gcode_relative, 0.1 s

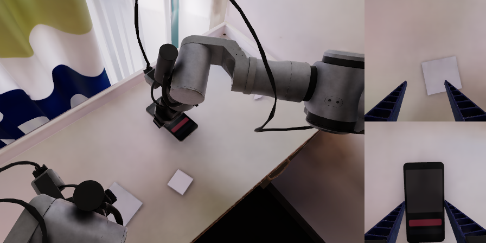R 527 -68 47, 33 4 -94, 10 -99 0, 75. L 417 249 103, 42 4 -91, 9 -100 0, 71. Camera 197 157 713, 39 -31 -87, -62 -78 0

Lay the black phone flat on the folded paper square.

T1 G91 G1 X-6.4 Y1.0 Z2.8 A0.0 B0.0 C1.2 S64.0
T2 G91 G1 X0.0 Y0.0 Z0.0 A0.0 B0.0 C0.0 S72.2
